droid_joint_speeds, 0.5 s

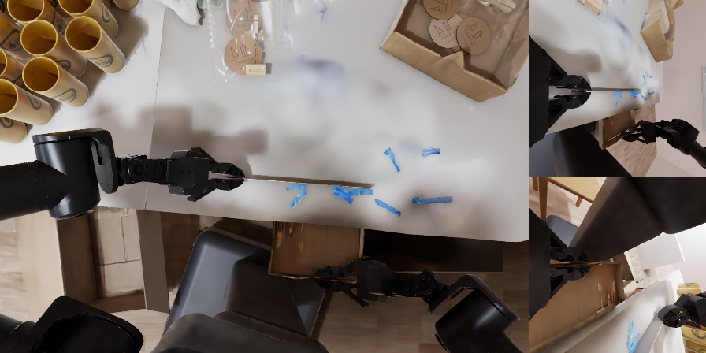R joints -8 -70 57 -126 -20 13 48, 132 -95 -35, -33 73 -60, 94 22 -25, 3. L joints 52 95 10 -131 43 3 -15, 280 155 28, 21 -74 -64, -97 -26 -2, 3. Camera 265 124 851, 5 -3 -100, 33 -94 4

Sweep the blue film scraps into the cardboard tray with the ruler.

[0.00, 0.00, 0.00, 0.00, 0.00, 0.00, 0.00, 1.00, 0.32, -0.66, 0.30, -0.38, -0.51, 0.44, -0.25, 1.00]
